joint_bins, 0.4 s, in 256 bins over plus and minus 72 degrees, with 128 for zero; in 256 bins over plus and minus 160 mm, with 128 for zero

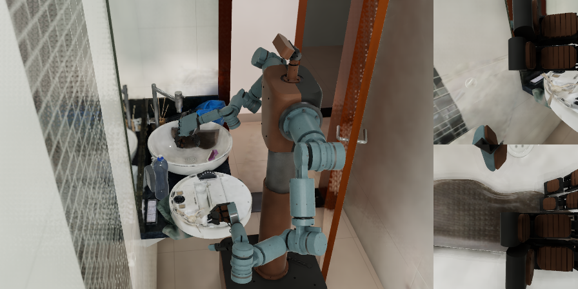R joints 119 -70 17 99 -29 -85 -115, 397 -329 69, -42 -16 -89, -77 57 27, 70, tips -76 -64 115, -93 -150 119, -65 -152 116, -14 -82 62, 5 -92 53. L joints -94 -52 -126 80 -104 -131 -16, 365 421 186, 94 1 -33, 1 -100 -1, 147, tips -81 47 121, -118 210 87, -92 222 82, -12 82 61, 8 92 53. Camera 464 1496 1307, -9 -82 -56, -99 11 0

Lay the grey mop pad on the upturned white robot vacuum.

130 127 125 127 127 122 121 133 128 128 128 128 128 128 129 131 128 128 128 128 128 128 128 128 128 128 128 128 128 128 253 128 128 128 128 128 128 128 128 128 128 128 128 128 128 128
